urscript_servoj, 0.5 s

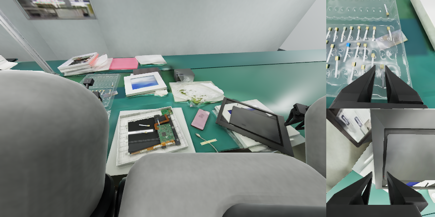R joints -42 107 -46 -95 -51 -67 -24, 301 -519 87, 2 -1 -100, 54 84 0, 35. L joints -50 76 -58 -84 86 25 0, 538 479 33, 64 5 -76, 7 -100 -1, 23. Torso joints 428. Base. Camera 62 60 447, 69 0 -72, 0 -100 0
servoj([-0.7371, 1.8647, -0.7972, -1.6561, -0.8876, -1.1622, -0.4124]) # right
rq_move(156) # right
servoj([-0.8748, 1.3290, -1.0051, -1.4604, 1.4953, 0.4312, 0.0001]) # left
rq_move(189) # left
set_torso([0.428])
set_base([0.000, 0.000, 0.0000])

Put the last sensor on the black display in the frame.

servoj([-0.8829, 1.3276, -1.0152, -1.4604, 1.4992, 0.4312, -0.0058]) # left
rq_move(187) # left
set_base([0.000, 0.000, -0.0006])
